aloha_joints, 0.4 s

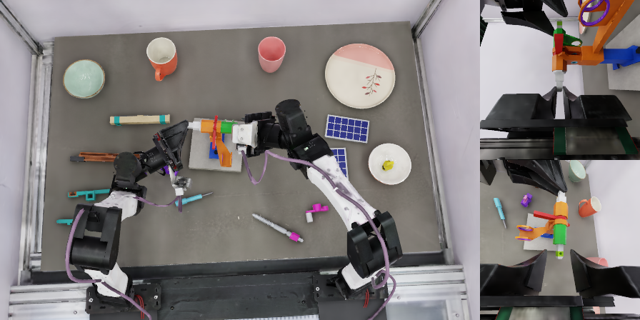R joints 24 98 76 -17 -36 -57, 401 -40 187, 31 81 -50, 90 -8 44, 50. L joints -11 105 38 70 52 89, 419 112 176, 46 -89 1, 1 -1 -100, 12. Camera -14 -11 1441, 26 -1 -97, -5 -100 0
[-0.189, 1.831, 0.658, 1.214, 0.905, 1.546, 0.14, 0.427, 1.707, 1.328, -0.294, -0.636, -0.999, 0.57]

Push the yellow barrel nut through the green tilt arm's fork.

[-0.188, 1.831, 0.658, 1.215, 0.906, 1.546, 0.00, 0.337, 1.679, 1.310, -0.465, -0.467, -1.172, 0.58]
